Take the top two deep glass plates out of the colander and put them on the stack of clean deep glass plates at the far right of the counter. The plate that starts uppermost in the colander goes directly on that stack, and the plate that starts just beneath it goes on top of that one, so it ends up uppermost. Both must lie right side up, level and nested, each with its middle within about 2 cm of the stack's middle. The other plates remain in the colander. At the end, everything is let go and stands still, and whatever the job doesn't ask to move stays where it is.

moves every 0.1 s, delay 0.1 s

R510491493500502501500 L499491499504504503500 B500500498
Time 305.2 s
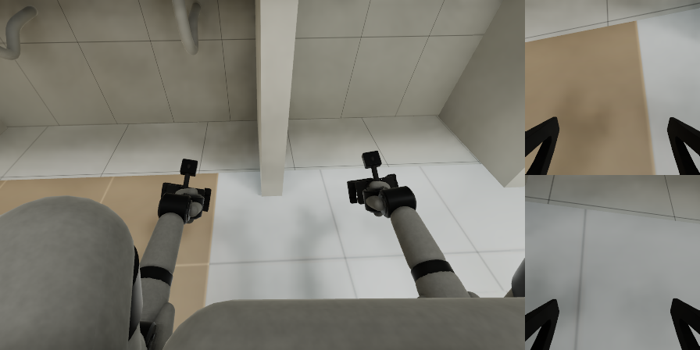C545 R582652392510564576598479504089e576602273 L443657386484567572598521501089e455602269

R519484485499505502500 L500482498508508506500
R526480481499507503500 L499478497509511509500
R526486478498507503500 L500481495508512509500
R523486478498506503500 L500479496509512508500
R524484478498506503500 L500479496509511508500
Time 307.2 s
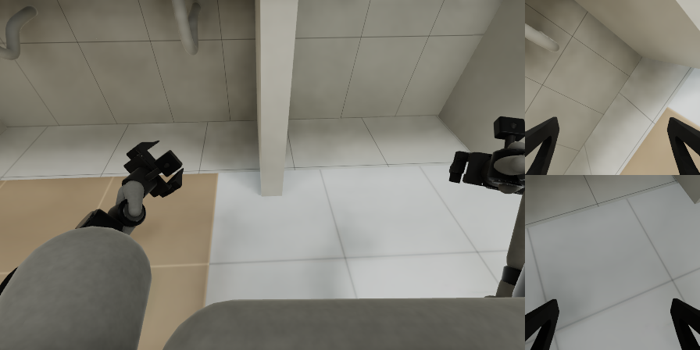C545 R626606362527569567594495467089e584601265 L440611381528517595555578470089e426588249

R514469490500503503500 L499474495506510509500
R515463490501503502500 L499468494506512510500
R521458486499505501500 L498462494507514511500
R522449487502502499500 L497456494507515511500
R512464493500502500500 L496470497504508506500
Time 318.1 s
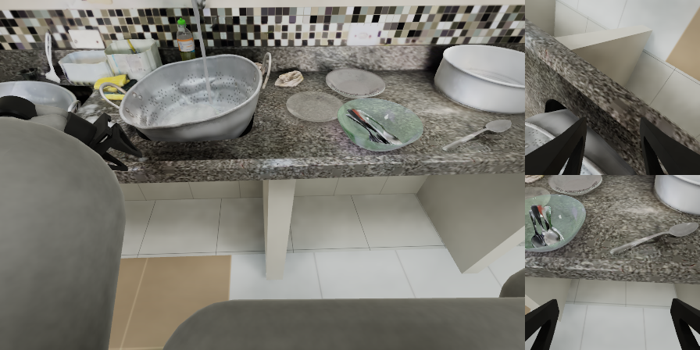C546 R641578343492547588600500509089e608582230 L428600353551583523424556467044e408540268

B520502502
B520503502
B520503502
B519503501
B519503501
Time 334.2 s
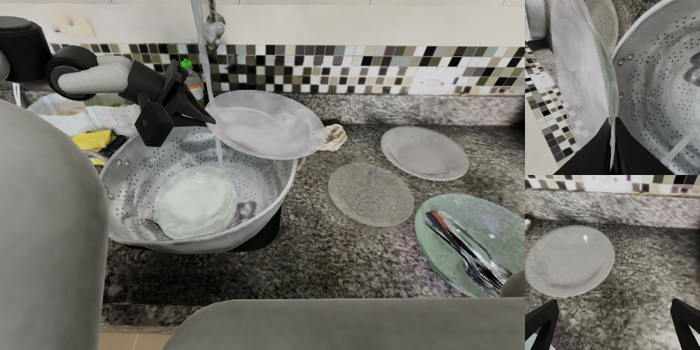C546 R643580342491547588600500510089e611584229 L481571343574565516438576482003e412527262

L538502504
L538502506
L537502506500500499497e505519518
L538502507e506521519
L538505507
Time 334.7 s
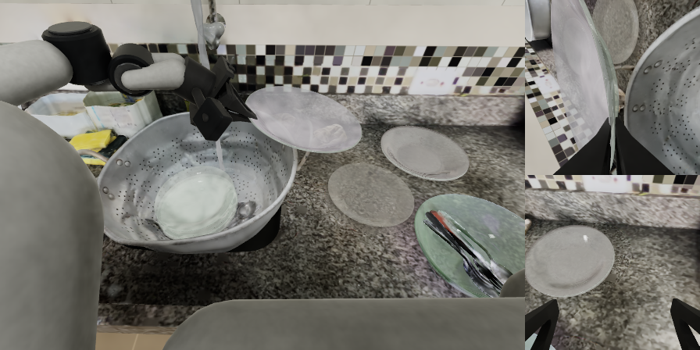C546 R643580342491547588600500510089e611584229 L498571347575564518438577482003e414534270

L536506508
L536506508
L536505510499500500497
L535505511500499500497
L536505510
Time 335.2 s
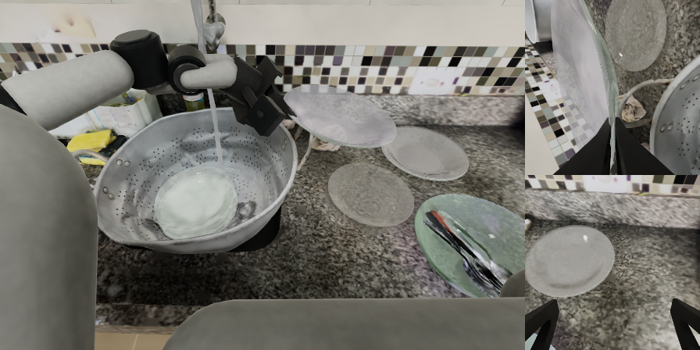C546 R643580342491547588600500510089e611584229 L516573352575563518439577482003e420543280

L537505510500499501497
L536505510
L536505508
L537506509500499500497
L537507508
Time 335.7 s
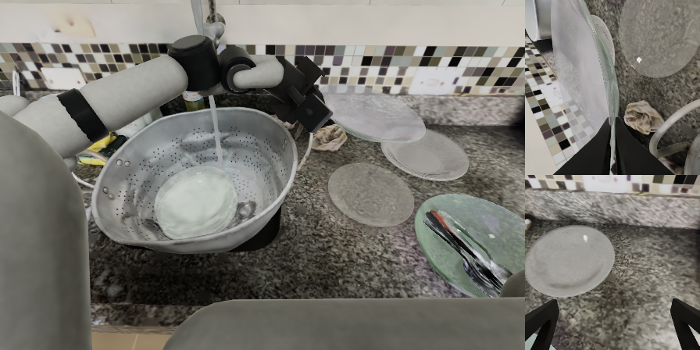C546 R643580342491547588600500510089e611584229 L533575358575564520439577481003e429550291

L537508507499499501497
L536510508500498501497
L536510507
L536512506500498500497
L536513507499497500497
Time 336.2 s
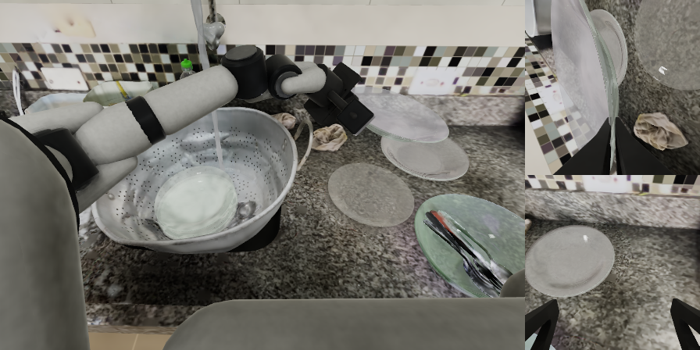C546 R643580342491547588600500510089e611584229 L550580362573564522440577478003e442556299

L535514507499497501497
L536515506500497501497
L536516507500497500497
L535516505500498500497
L535516505500497500497
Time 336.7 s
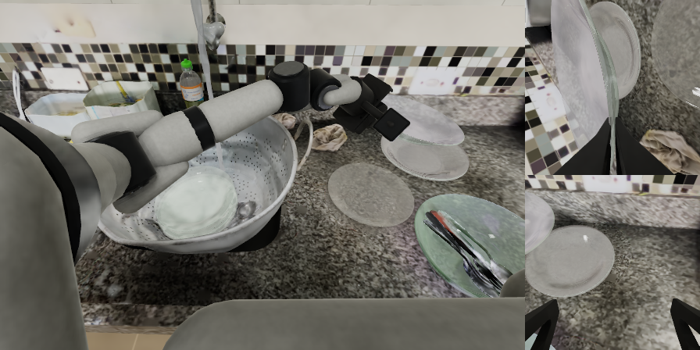C546 R643580342491547588600500510089e611584229 L565588367571565526441576473003e456560304

L535517506500496500497
L536517504500496500497
L534516503500497500497
L531514502500497500497
L526512502500497500497
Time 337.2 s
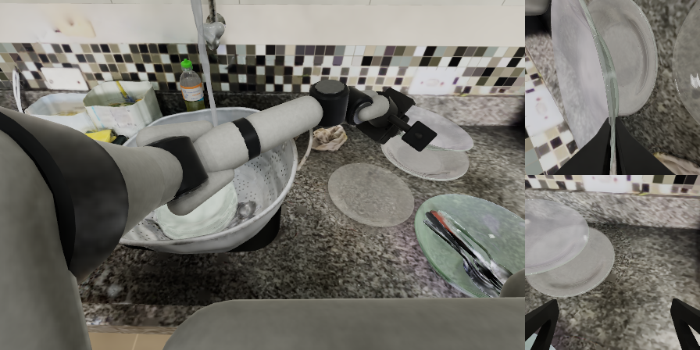C546 R643580342491547588600500510089e611584229 L580597372568566532442575468003e471563306

L522510501
L517507500500499500497
L514505499
L513504499501499500497
L512504499
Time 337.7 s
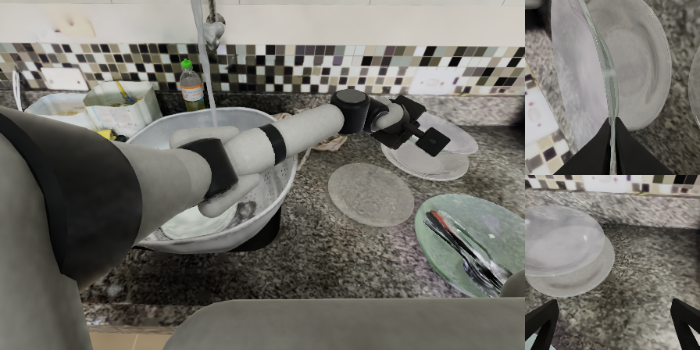C546 R643580342491547588600500510089e611584229 L587601374566566534443575465003e480564306

L511504498
L510504498500500501497
L510503499
L511503498
L508501498
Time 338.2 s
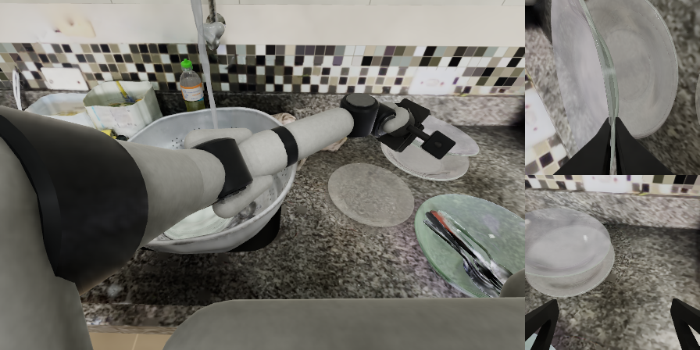C546 R643580342491547588600500510089e611584229 L590604375565567535443574464003e484564306

L505498498
L504497498
L504498498
L504497498
L503498498
L503498498
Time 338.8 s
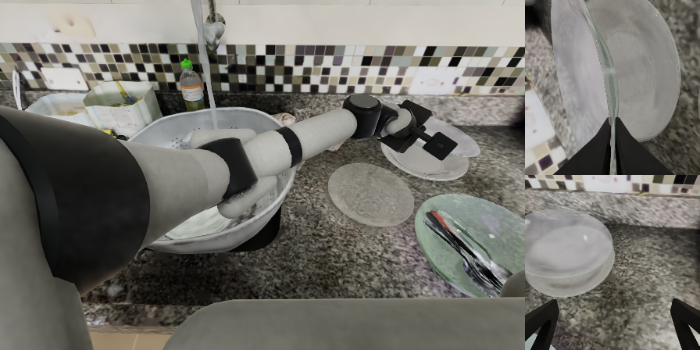C546 R643580342491547588600500510089e611584229 L591604375565567535443574464003e486564305

L502498499
L501498499
hold
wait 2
L501505501498499502497
L503511501497499504497
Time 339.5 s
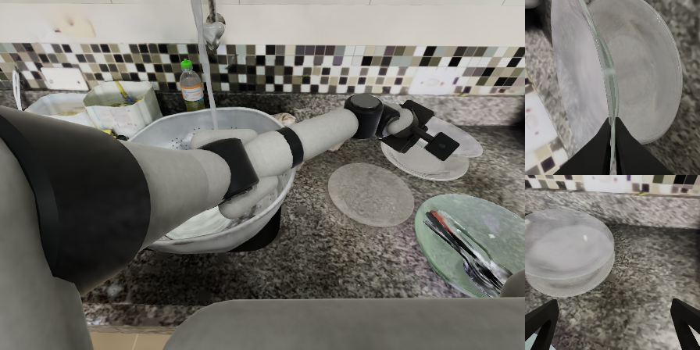C546 R643580342491547588600500510089e611584229 L592604374565567535443574464003e486564305

L503516500497500504497
L502516498
L501511498
L501507499
L503502500500500500514
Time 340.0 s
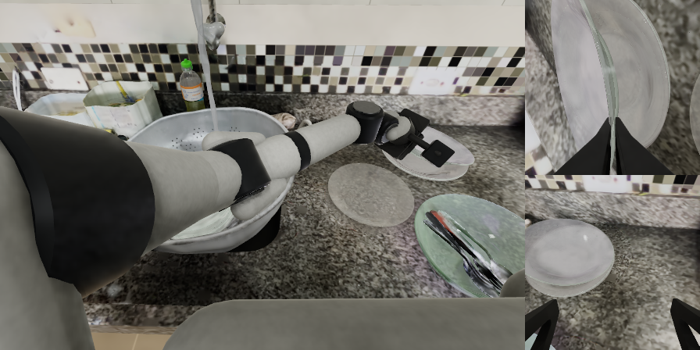C546 R643580342491547588600500510089e611584229 L592611375563570534441571462003e490564305

L504500502500500500511
L502506501500500501516
L499515499499500501507
L496521497
L495524496
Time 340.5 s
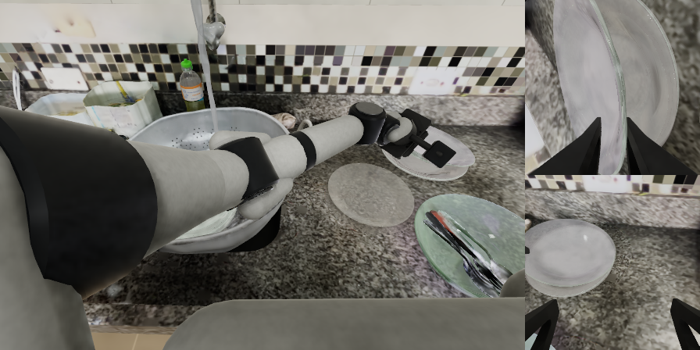C546 R643580342491547588600500510089e611584229 L594612376564569535442572463020e492564305

L491518495
L489512492
L484505489
L477505488
L476498489499500503510
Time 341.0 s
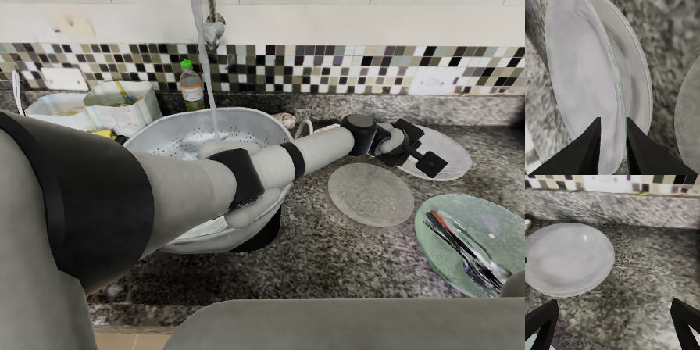C546 R643580342491547588600500510089e611584229 L591615372565568534443573464020e486567304

L475492492499499503510
L475475490499499503520
L475465486499500503516
L468464488501500504509
L461468493502500506500
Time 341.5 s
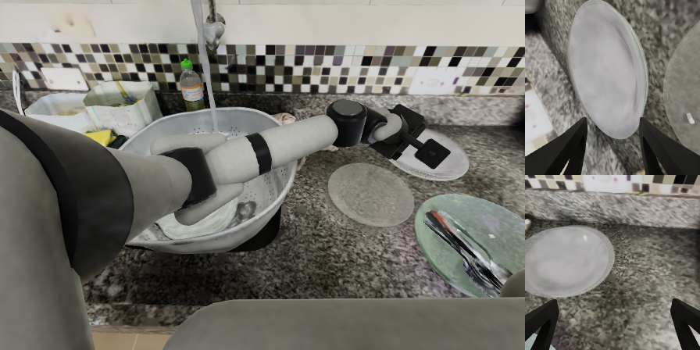C546 R643580342491547588600500510089e611584229 L582600366566567534443574465043e472566305

L471487498501500506500
L484501502499499504500
L493509501498499502500
L494510499497499502500
L494511500497499503500
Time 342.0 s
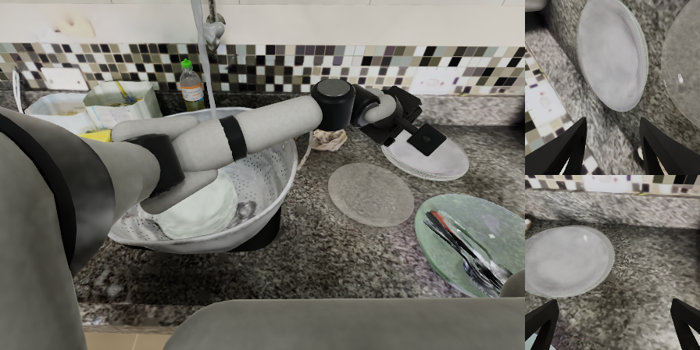C546 R643580342491547588600500510089e611584229 L575591365564567536440574468043e463561305

L494511499498499503500
L496507500
L497505500
L499502500
L499501501
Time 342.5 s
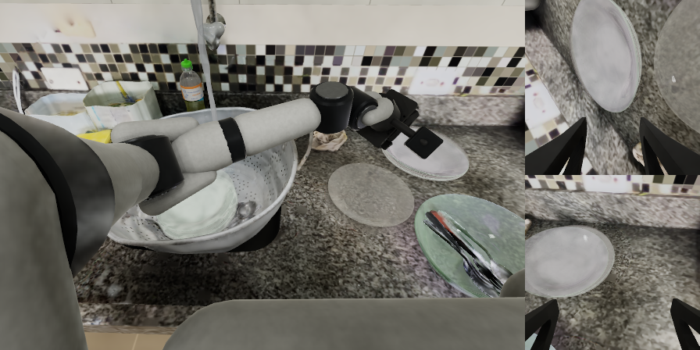C546 R643580342491547588600500510089e611584229 L574593365563569535439572467043e463561305

hold
hold
hold
hold
L507510492498496503460
L515520485496492505460
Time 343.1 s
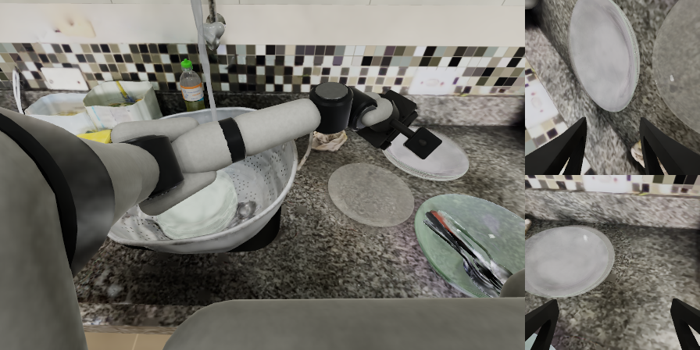C546 R643580342491547588600500510089e611584229 L574595365561570536439571465036e464562305

L521519479496493505471
L522516487498493503491
L518517496499493503500
L517518496498495502500
L515513496498497502500
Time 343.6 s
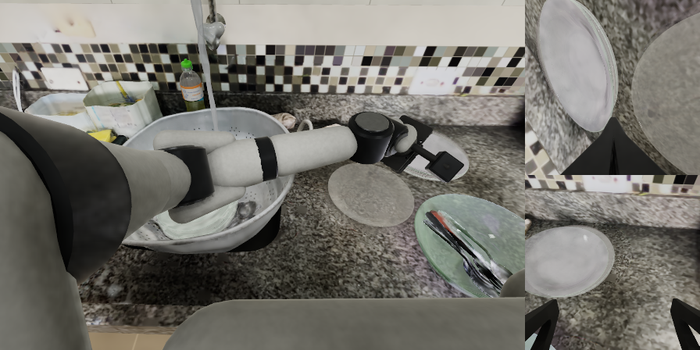C546 R643580342491547588600500510089e611584229 L581607360550577540439564453000e473565305

L510505498
L508503501500499500500
L506504504500498500500
L506505505
L506502503
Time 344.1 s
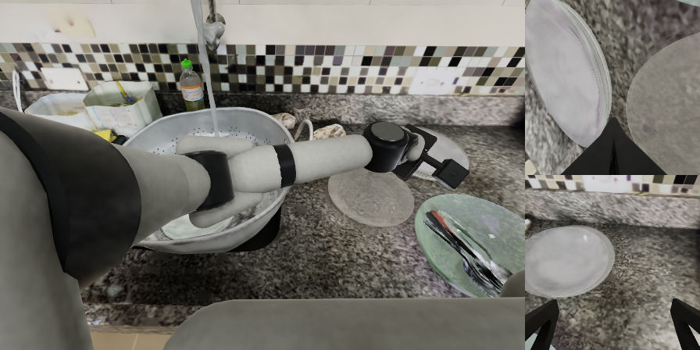C546 R643580342491547588600500510089e611584229 L584612360546579540440561449000e479566304

L507501503501500499500
L507501503501500499500
L507502503500500499500
L506500503
L505498502
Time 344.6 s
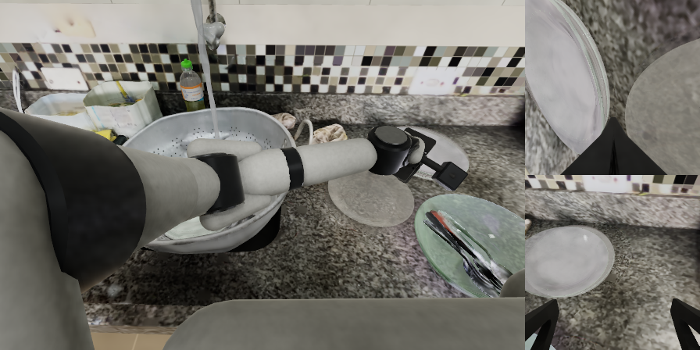C546 R643580342491547588600500510089e611584229 L586615361545580540440560447000e482567304

L504494501
L503494501
L503494501
L503494501
L502495500
L502496500
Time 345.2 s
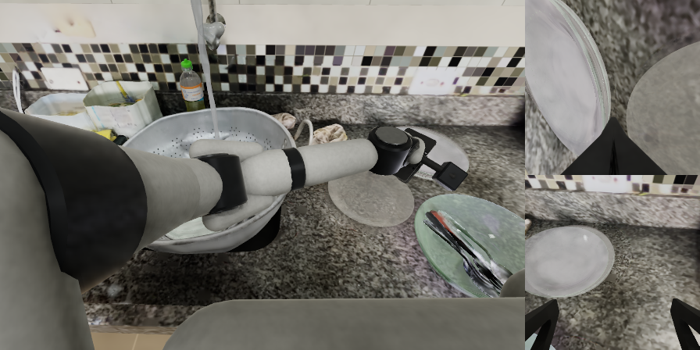C546 R643580342491547588600500510089e611584229 L586616362546580540440561448000e483567304

L501497500
L501498500
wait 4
L504499503
L508500507
L507503508
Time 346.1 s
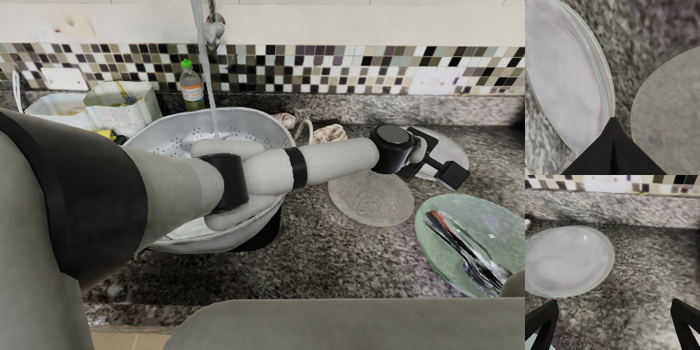C546 R643580342491547588600500510089e611584229 L588615362547579540440561448000e484567304

L504507506
L503510505
L503510505
L503508504
L503507503
